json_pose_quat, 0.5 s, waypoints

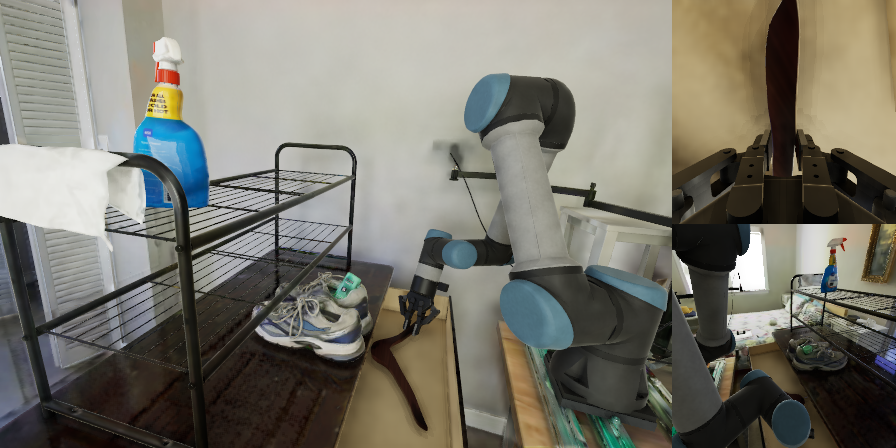R 374 -210 -101, 14 35 -93, -93 37 0, 21. Camera 308 691 447, 33 -91 -26, -94 -35 5
{"arm": {"position": [0.374, -0.210, -0.101], "rotation": [0.159, -0.551, 0.812, 0.107], "gripper": 0.021}}

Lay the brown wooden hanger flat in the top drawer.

{"arm": {"position": [0.374, -0.212, -0.108], "rotation": [0.165, -0.548, 0.813, 0.103], "gripper": 0.003}}
